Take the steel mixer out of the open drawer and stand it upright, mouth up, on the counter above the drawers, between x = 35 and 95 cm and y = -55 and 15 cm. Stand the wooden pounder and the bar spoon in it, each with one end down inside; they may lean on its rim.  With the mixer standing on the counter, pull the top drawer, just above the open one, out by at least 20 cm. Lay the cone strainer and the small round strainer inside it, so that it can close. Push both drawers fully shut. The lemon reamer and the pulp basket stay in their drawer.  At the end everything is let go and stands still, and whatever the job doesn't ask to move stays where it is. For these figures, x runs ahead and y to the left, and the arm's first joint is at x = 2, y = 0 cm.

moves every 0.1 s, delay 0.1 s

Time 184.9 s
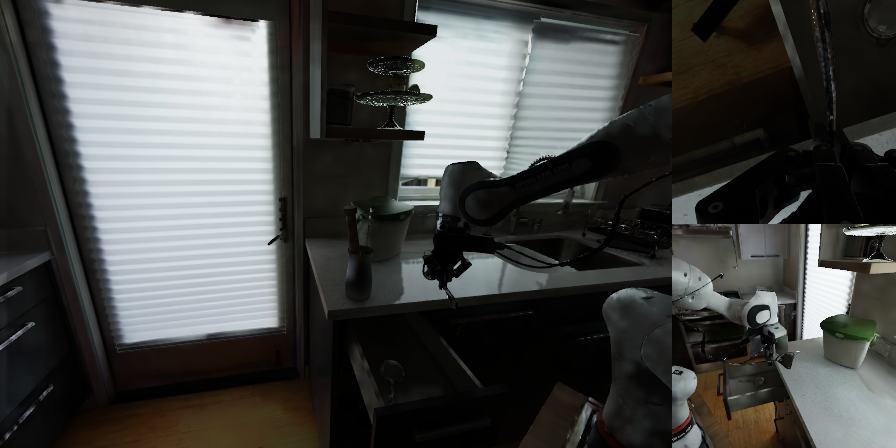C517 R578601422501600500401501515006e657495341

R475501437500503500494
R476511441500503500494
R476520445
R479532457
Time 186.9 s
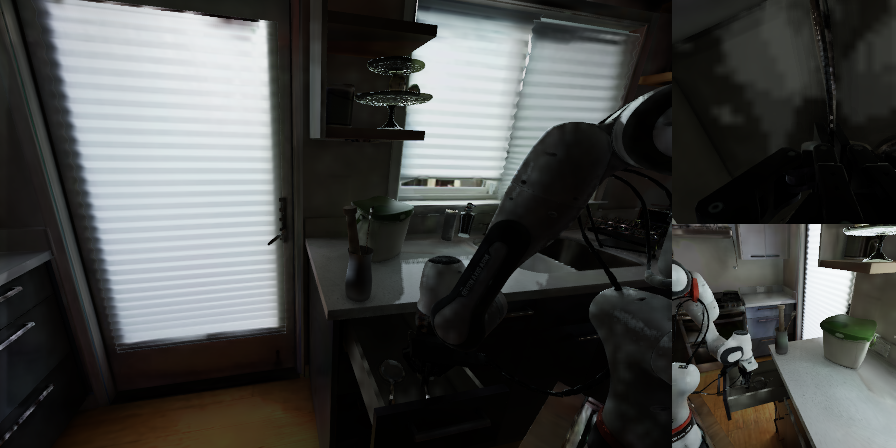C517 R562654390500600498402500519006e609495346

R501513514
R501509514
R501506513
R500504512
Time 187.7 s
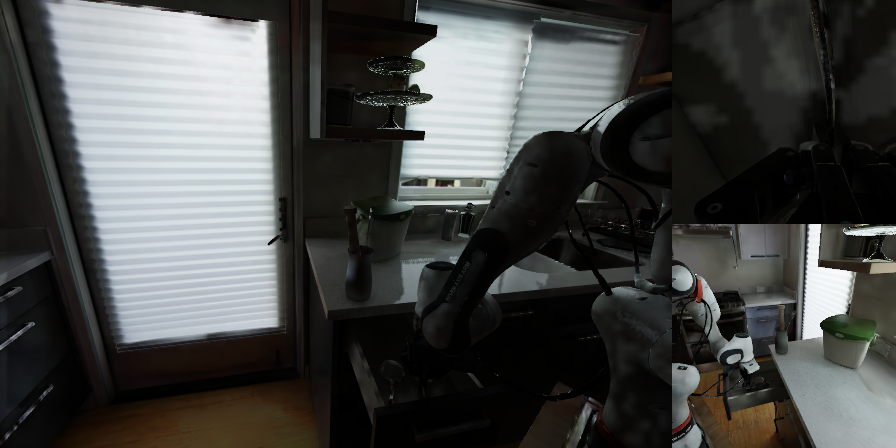C517 R562657392500600499402500519013e602497345

R500502503501500499513
hold
hold
hold
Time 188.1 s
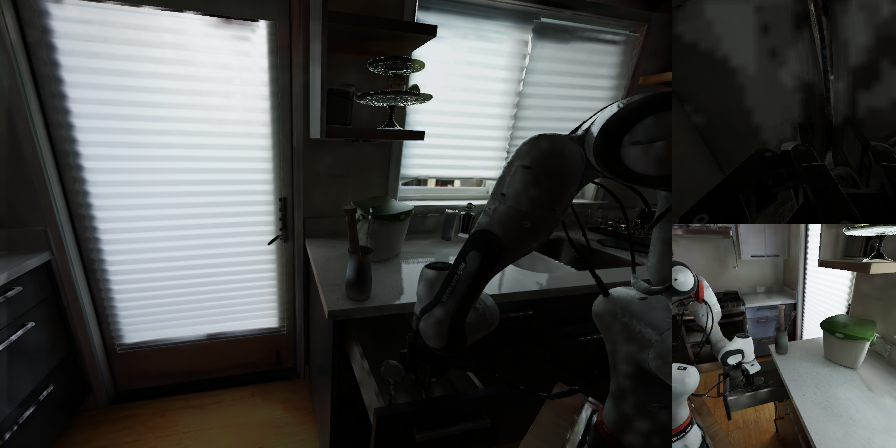C517 R562658394500600500402500519030e601498346

R499499498
R499499498
hold
hold
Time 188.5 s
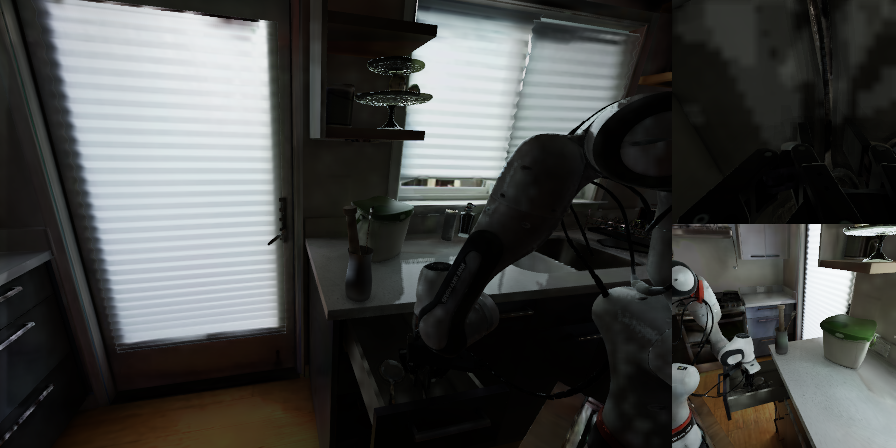C517 R562658394501600500402501518030e600498346

hold
R502499501
R502499501
R502499501
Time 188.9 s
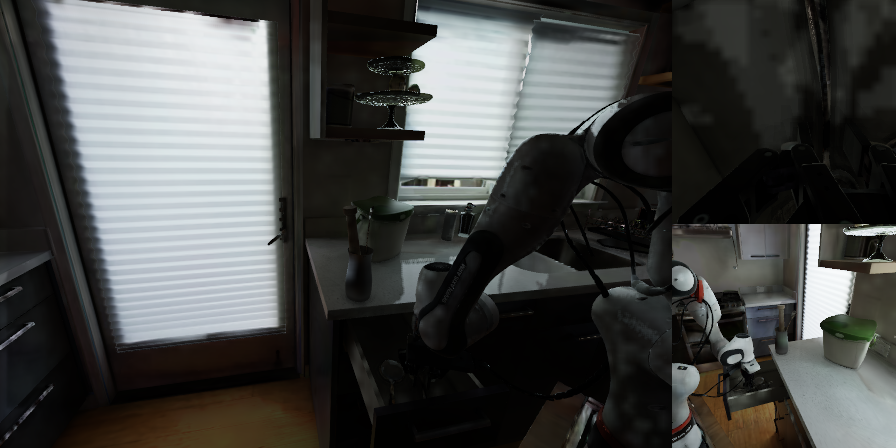C517 R562658394501600500402501519030e600498345

hold
hold
hold
R500500498
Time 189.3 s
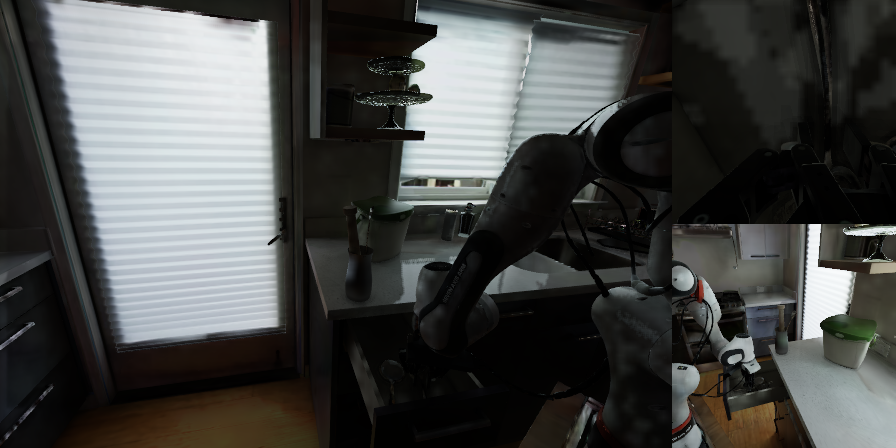C517 R562658394501600501402501519030e601498345

R500500498
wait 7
R499490499
R499481499
R498463494499500500500
R498449487497500500500
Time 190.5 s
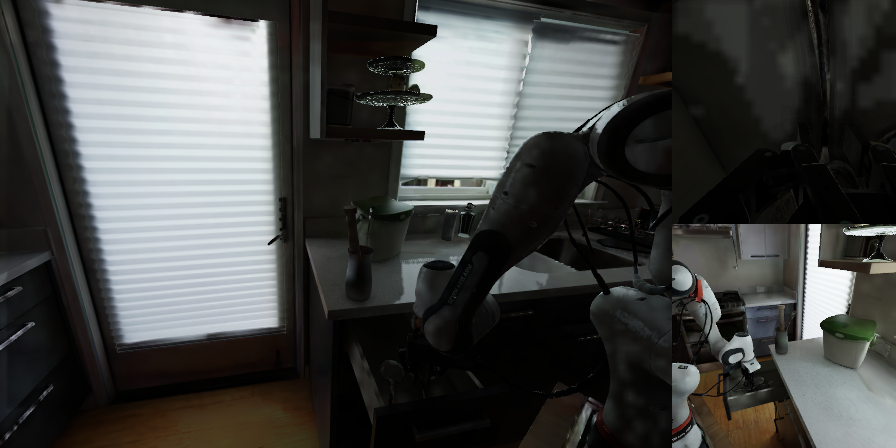C517 R562656395502600503402501518030e604497345

R495440473494499498500e603482513
R492434463492498496500e604488511
R488434454492497494500
R484437451492496492500
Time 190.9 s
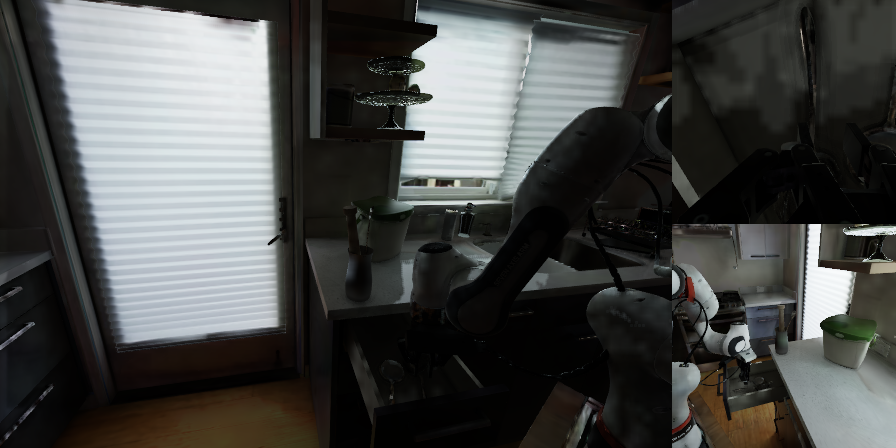C517 R559642388506600499401506515030e624492347

R482441448493495490500
R481445448494494488500
R482448447494493487470
R481450445493493487470
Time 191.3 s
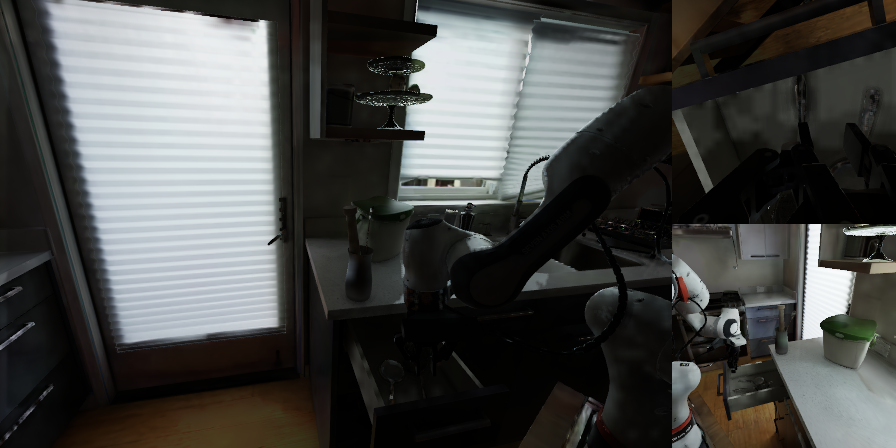C517 R554626372513599493401514508028e639492348

R486459441493492487474
R490467437492491488484
R503494440493490491494
R515516444494489493500
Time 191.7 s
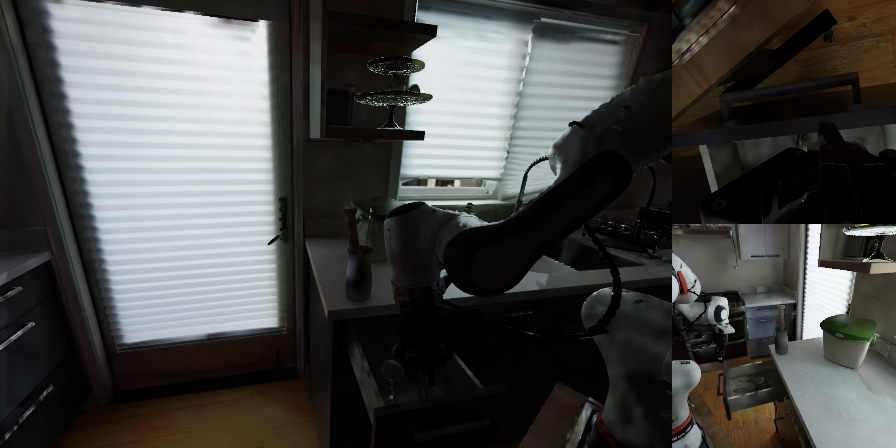C517 R550615354523597490403523497000e639492348

R525539455495489496500
R530554462495489498500
R524559474495491500500
R518558484496493500500
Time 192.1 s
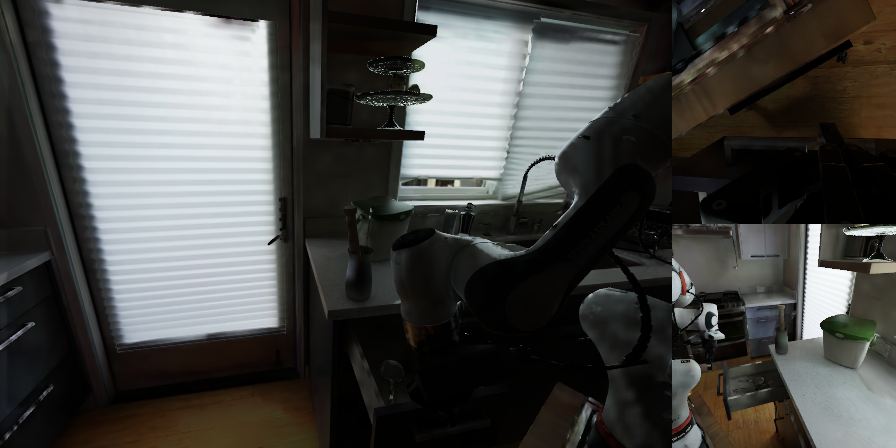C517 R556624340528596490405526486000e636492347

R508553495496496500500
R501550502497497500500
R497541506
R495534508
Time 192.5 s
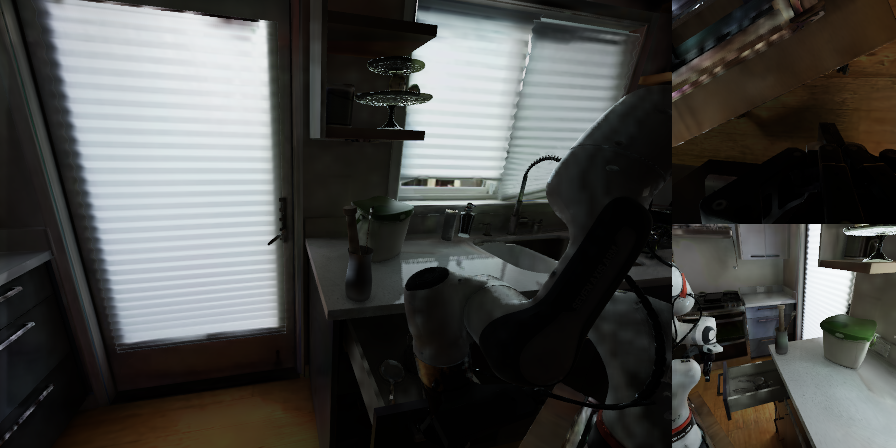C517 R561639337527596488405524481000e628492344

R495522506
R494513505
R494507504
R493503503
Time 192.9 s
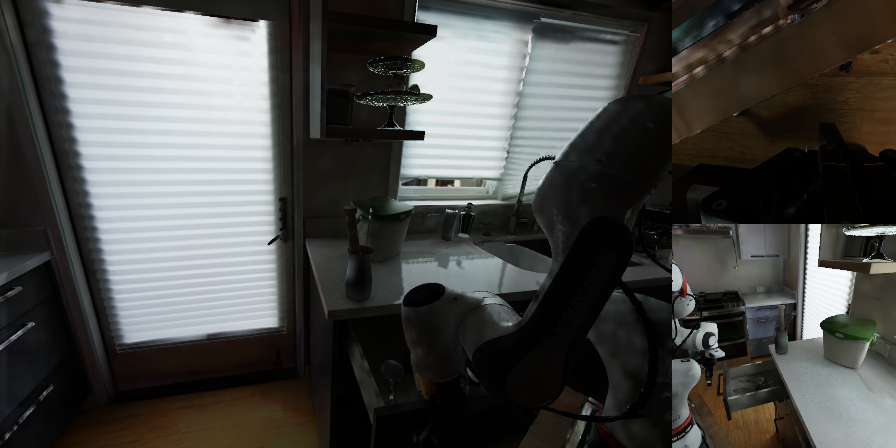C517 R561645338528595489405525480000e620492341

R493502503
R493502503
R494502503
R496502502
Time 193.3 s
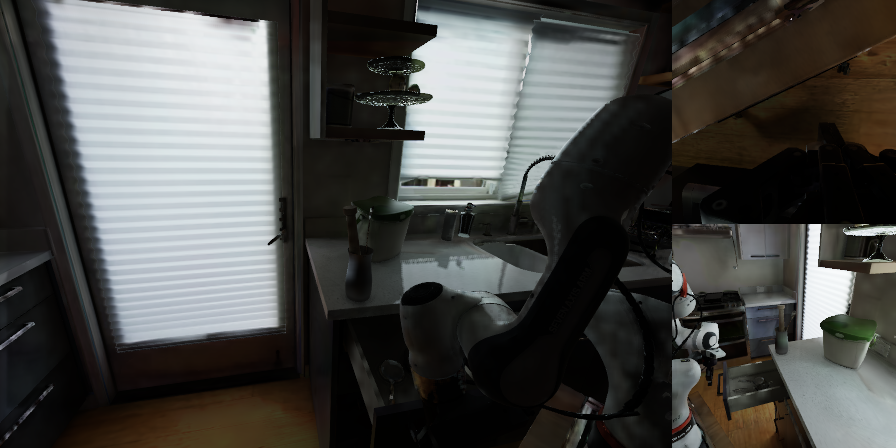C517 R560645338527595488405525480000e619492341

R498502501
hold
hold
hold
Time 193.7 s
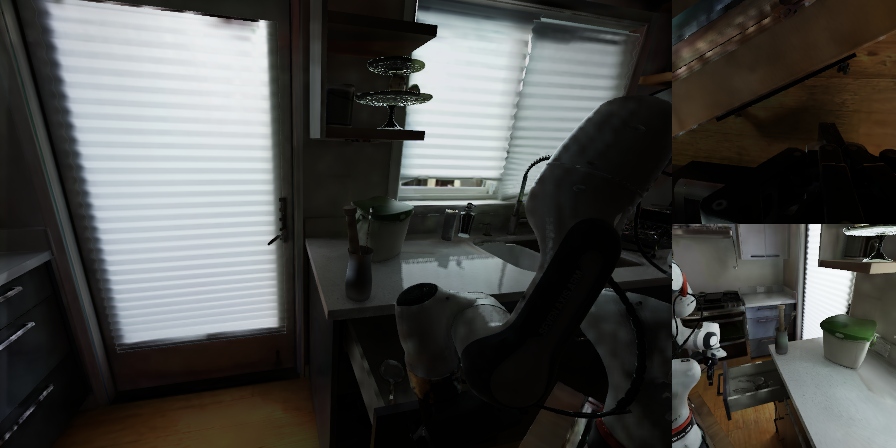C517 R559646339528595488405525479000e617492340

hold
hold
hold
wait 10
R502500500
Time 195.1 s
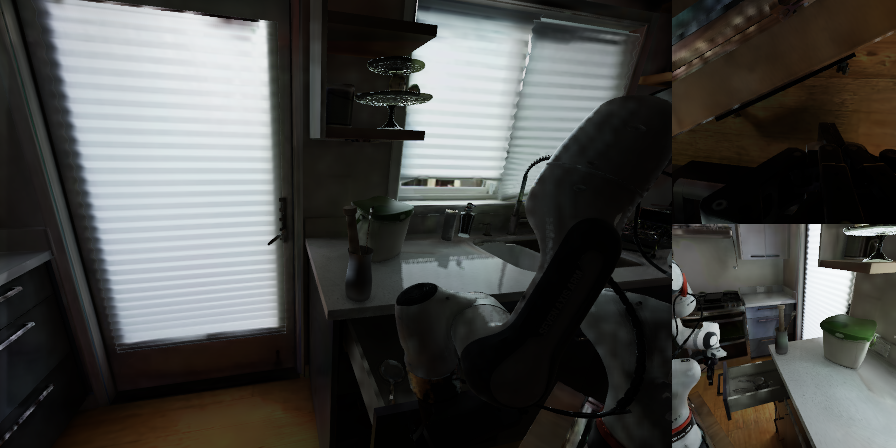C517 R559646339528595488405525479000e617492340

R502500500
R502500500
R502500500
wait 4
R500500503
R499500506
R498500511501500499500
R497500515502499499500
R495500518
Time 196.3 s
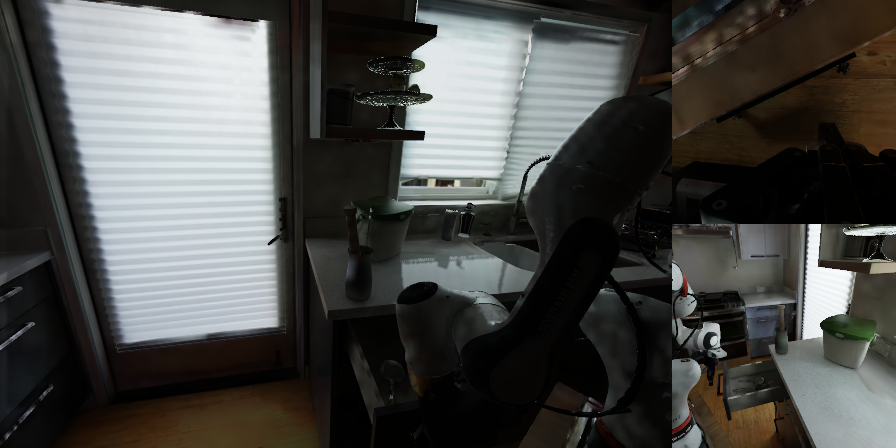C517 R559646340528595487405525481000e618492340

R494500521503498499500
R493500525504497499500
R494501527505496499500
R493502531506495498500
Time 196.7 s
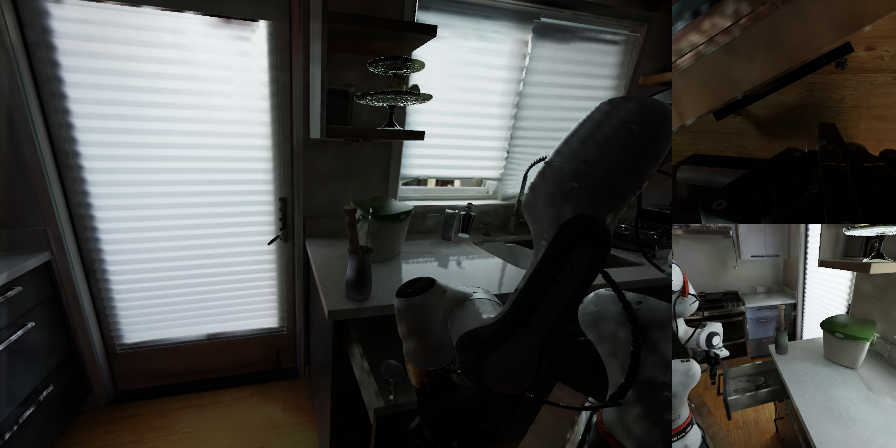C517 R558645343527596487405524482000e618492341

R493502535507495498500
R490503543510494498500
R488503553512494498500
R486503564514495498500
